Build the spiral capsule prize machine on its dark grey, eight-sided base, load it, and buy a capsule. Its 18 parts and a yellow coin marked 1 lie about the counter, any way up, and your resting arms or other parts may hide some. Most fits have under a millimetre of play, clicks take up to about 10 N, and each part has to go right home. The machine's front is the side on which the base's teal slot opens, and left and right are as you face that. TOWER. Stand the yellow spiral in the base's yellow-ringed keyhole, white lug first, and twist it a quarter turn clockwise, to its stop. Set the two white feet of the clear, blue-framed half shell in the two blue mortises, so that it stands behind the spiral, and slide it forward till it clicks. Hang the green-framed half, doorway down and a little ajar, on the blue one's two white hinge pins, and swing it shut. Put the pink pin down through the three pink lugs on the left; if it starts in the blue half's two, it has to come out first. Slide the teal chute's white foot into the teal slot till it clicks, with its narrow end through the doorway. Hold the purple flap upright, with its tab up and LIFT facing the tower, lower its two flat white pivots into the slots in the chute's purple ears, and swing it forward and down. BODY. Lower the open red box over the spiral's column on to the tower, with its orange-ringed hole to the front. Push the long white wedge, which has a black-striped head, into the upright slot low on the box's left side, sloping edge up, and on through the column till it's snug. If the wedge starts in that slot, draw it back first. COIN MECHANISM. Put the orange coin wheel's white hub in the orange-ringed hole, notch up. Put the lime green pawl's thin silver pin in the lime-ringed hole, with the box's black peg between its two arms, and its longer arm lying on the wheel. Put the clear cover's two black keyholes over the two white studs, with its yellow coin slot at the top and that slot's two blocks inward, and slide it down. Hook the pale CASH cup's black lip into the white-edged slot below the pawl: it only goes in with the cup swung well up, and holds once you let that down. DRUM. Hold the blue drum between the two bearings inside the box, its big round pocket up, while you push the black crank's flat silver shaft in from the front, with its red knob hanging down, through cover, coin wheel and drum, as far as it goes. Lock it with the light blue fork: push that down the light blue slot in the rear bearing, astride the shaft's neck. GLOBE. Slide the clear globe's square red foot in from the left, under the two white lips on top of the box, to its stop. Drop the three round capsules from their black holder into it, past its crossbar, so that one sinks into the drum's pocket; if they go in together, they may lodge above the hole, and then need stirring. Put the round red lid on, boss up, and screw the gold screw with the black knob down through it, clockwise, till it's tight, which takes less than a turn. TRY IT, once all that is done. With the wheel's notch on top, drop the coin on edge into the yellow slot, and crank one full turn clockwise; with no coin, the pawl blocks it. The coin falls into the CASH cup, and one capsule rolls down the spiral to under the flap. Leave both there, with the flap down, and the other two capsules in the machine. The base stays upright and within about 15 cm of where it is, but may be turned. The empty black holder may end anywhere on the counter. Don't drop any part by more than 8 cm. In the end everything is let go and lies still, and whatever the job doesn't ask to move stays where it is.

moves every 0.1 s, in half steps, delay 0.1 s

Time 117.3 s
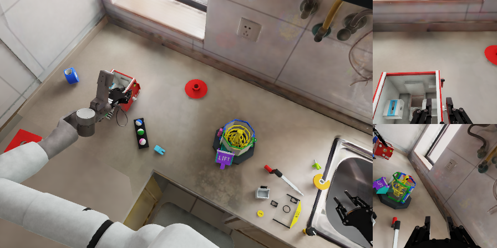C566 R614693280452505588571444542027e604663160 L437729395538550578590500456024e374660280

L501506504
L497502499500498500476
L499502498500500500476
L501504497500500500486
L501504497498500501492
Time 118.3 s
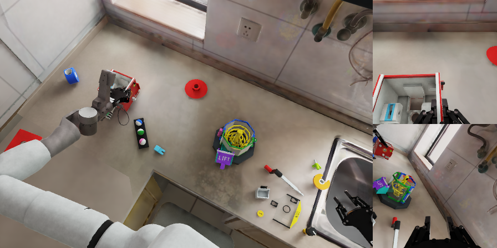C566 R614693280452505588571444542027e604663160 L437730396538550578590500457009e374660282

hold
L499496498
L500490500
L499472503
L499454504
L502430506
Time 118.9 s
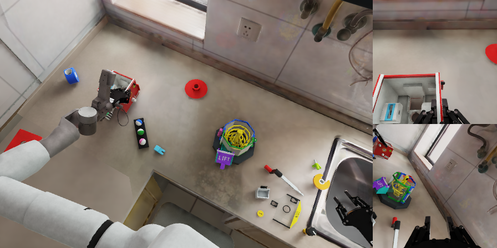C566 R614693280452505588571444542027e604663160 L437729395537552577590500456008e374660281

L507410508508504498492
L539402491507518496492
L568402471506530498493
L593414457506536498492
L599428455507534496492e500486500
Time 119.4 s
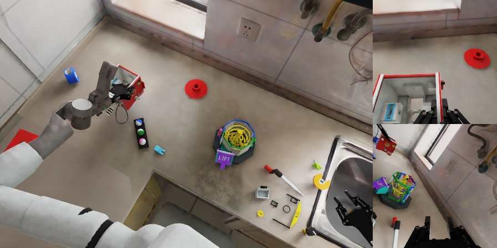C566 R614693280452505588571444542027e604663160 L447713389549553569582499443008e372659276

L601442450505534496492e503486510
L602450446504534499492
L606454444506534498492
L607452446506534498492
L608452446506534498492
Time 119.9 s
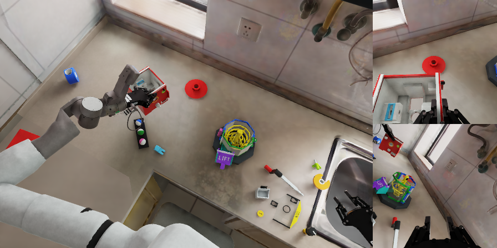C566 R614693280452505588571444542027e604663160 L472704374568552552561498421009e373658279

L607450446505532496492
L608452444505532496492
L608454444505532496492
L610454443505534496492
L608454444505534496492
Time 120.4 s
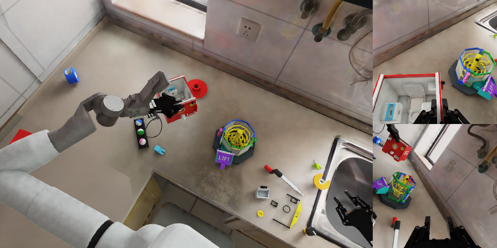C566 R614693280452505588571444542027e604663160 L501697356581552527533498406009e380662293

L608454446505534496492
L608454446505532496492e560534573
L608456444504534494492e570542574
L609460441502534493492
L608472444501534496492
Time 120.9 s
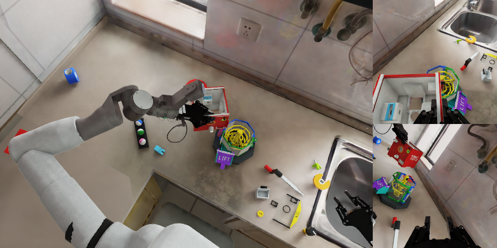C566 R614693280452505588571444542027e604663160 L527691340586552502503498400009e395668309

L610470443501536496492
L592490453501534497492
L574506463503530497492e576524534
L541514484503518495492e545524517
L521510493498510494492
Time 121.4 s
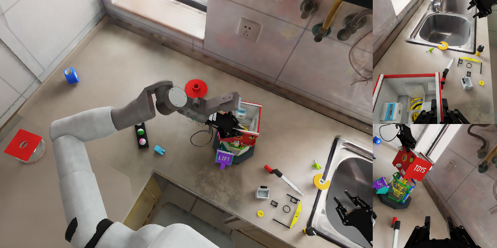C566 R614693280452505588571444542027e604663160 L547692328583551479476499403009e412672320

L508500506
L506494504
L503486503
L503486503
L503486503
L504486505
L504488505
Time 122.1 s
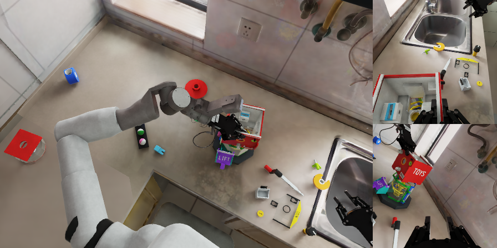C566 R614693280452505588571444542027e604663160 L547694328583551477475498403009e414674321

L501492504
L500494500
L500496500
hold
hold
